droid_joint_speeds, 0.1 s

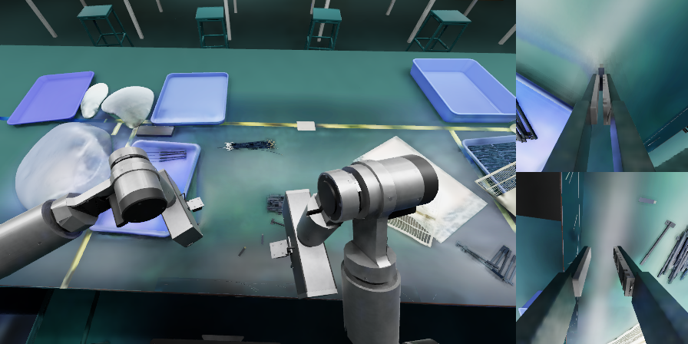R joints 140 -93 -100 -88 8 137 -84, 370 -230 94, 0 0 -100, 99 14 0, 24. L joints -134 -117 142 -52 -20 95 -2, 459 30 31, 3 -3 -100, -82 -58 -1, 4. Camera 274 -154 584, 55 1 -83, 3 -100 0

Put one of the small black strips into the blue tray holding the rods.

[0.00, 0.00, 0.00, 0.00, 0.00, 0.00, 0.00, 0.73, -0.02, 0.00, 0.02, -0.01, 0.02, 0.01, 0.00, 1.00]
